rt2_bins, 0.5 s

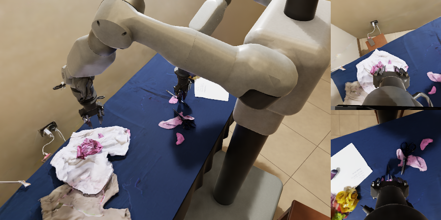R 355 -96 13, 0 -1 -100, 24 97 -1, 29. L 551 295 106, 5 -2 -100, -43 -90 0, 37. Camera -29 694 935, 34 -56 -75, -85 -52 0

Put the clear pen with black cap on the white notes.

0 129 128 129 128 129 128 255 128 128 128 128 128 128 148
